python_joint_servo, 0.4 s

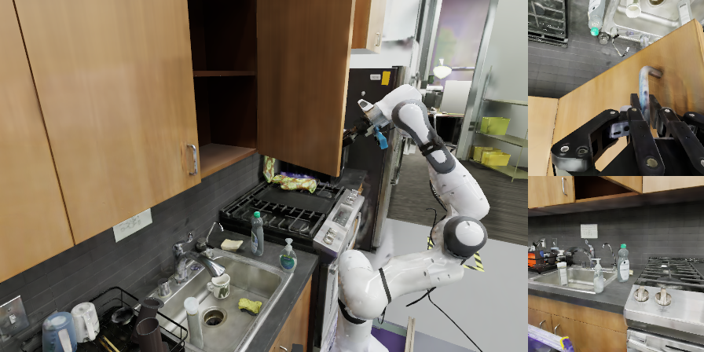R joints 24 -74 -35 -103 -17 87 -30, 197 -286 601, 72 24 -64, -32 95 0, 12. Camera -107 814 880, 46 -82 -34, -87 -49 0
arm.servo_j([0.417, -1.291, -0.610, -1.805, -0.291, 1.510, -0.531])
arm.gripper.move(0.012)

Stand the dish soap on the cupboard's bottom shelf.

arm.servo_j([0.422, -1.287, -0.618, -1.785, -0.294, 1.498, -0.539])
arm.gripper.move(0.028)
